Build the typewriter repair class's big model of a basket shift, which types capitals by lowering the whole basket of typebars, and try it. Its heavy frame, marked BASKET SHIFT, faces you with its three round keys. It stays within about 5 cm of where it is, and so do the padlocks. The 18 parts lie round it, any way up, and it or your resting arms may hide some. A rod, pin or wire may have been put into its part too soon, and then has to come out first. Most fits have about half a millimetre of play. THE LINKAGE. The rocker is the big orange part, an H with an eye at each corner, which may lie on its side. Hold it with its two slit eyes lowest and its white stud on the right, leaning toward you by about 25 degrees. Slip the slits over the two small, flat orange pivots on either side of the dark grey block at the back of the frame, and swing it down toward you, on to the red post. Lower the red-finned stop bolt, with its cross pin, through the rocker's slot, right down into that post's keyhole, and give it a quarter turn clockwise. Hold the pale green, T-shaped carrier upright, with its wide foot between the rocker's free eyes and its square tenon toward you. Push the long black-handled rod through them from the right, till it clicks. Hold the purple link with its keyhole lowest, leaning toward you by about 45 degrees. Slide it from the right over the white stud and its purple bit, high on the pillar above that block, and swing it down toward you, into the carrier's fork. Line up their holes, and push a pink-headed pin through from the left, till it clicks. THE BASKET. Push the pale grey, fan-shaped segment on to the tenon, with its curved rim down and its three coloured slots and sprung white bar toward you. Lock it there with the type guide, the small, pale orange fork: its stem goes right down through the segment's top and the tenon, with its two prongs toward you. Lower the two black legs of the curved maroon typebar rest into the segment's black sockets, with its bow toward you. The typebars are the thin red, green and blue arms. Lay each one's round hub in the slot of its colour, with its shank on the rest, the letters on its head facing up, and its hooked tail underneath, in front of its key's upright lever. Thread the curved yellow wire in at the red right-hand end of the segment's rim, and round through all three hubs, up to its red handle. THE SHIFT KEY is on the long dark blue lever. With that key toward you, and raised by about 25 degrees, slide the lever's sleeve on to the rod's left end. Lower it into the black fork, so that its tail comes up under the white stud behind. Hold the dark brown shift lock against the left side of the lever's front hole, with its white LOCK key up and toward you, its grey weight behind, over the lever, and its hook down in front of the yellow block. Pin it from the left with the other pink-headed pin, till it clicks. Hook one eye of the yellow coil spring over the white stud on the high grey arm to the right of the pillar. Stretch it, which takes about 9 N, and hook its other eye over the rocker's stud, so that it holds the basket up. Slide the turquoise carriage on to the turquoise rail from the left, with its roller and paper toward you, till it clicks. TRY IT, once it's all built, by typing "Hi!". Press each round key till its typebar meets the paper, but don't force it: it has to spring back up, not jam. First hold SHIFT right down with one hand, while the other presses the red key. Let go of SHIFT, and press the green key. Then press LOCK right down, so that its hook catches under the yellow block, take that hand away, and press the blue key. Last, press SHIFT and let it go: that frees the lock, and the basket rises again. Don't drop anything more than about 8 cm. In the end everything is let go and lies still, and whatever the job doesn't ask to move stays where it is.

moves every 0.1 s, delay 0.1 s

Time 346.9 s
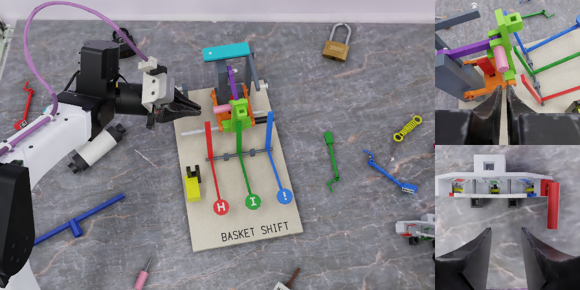C565 R603707288499570572599510492033 L487678349598521504500520402004

R508505506500502497500
R509506506499503497500
R509507506499503497500
R509506506499502496500
R510506505499503496500
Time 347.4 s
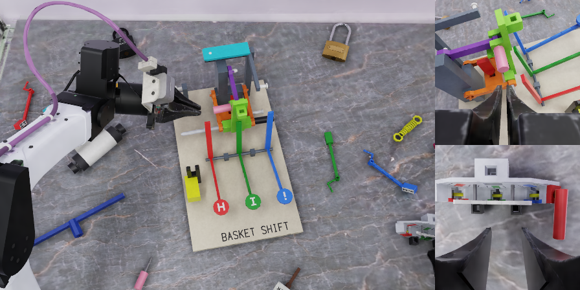C565 R602710290497569572599512493033 L487678349598521504500520402004

R511506505499503496500
R510506505499503496500
R510506506499503496500
R510505507499503495500
R511504506499503495500
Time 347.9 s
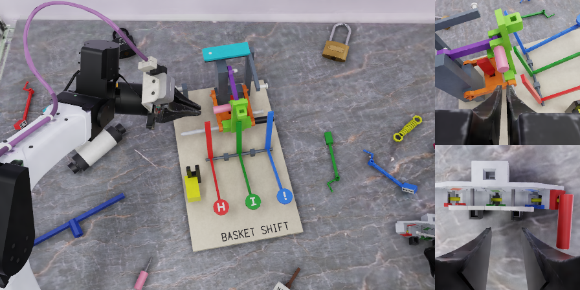C565 R602712292496569572599512493033 L487678349598521504500520402004

R511504506499503495500
R511504507499504496500
R511504506498503496500
R511504507499503496500
R511504507499504496500
